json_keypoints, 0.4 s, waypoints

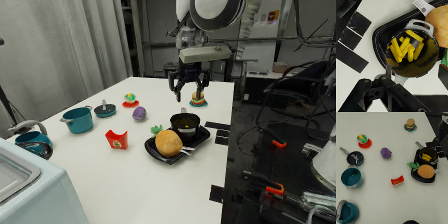R 439 11 177, 3 0 -100, 63 78 2, 70. Camera 183 480 407, 53 -71 -47, -82 -57 -6
{"arm": {"points": [435.3, 10.7, 296.6, 410.3, -24.3, 175.8, 466.9, 46.1, 177.5]}}

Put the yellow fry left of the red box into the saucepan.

{"arm": {"points": [434.3, 11.0, 300.5, 400.1, -30.9, 180.6, 467.7, 53.0, 180.4]}}
